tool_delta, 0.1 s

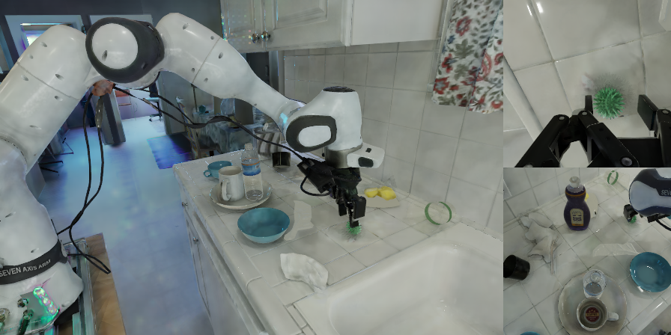R 231 432 646, 14 99 3, -20 0 98, 55. Camera 482, -3 38 92, 100 7 0

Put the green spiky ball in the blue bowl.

R486497518500497500499
